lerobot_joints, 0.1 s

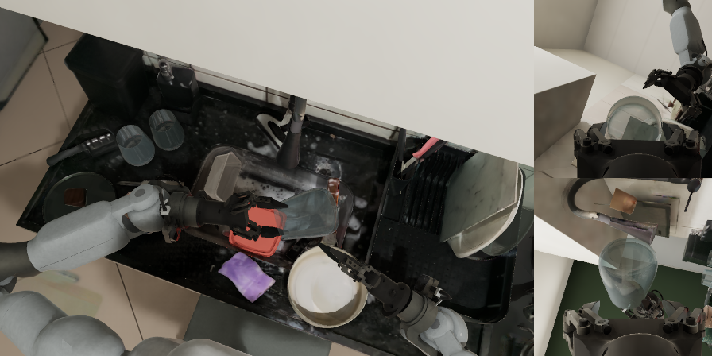R joints 39 2 -104 116 133 -26 -59, 351 -100 304, 21 93 30, 27 24 -93, 89. L joints 29 -21 13 -125 -7 -29 9, 369 -3 335, 20 -97 13, -37 -20 -91, 79. Camera 127 -51 1164, 35 13 -93, 34 -94 0
{"right_j1.pos": 39.2, "right_j2.pos": 2.5, "right_j3.pos": -103.6, "right_j4.pos": 115.7, "right_j5.pos": 132.6, "right_j6.pos": -26.2, "right_j7.pos": -58.9, "right_grip.pos": 100, "left_j1.pos": 28.9, "left_j2.pos": -20.9, "left_j3.pos": 12.8, "left_j4.pos": -125.3, "left_j5.pos": -6.7, "left_j6.pos": -28.6, "left_j7.pos": 9.5, "left_grip.pos": 89}

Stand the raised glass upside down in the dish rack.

{"right_j1.pos": 39.2, "right_j2.pos": 2.8, "right_j3.pos": -103.4, "right_j4.pos": 116.2, "right_j5.pos": 133.3, "right_j6.pos": -25.6, "right_j7.pos": -58.2, "right_grip.pos": 100, "left_j1.pos": 28.9, "left_j2.pos": -20.9, "left_j3.pos": 12.8, "left_j4.pos": -125.3, "left_j5.pos": -6.7, "left_j6.pos": -28.6, "left_j7.pos": 9.4, "left_grip.pos": 56}
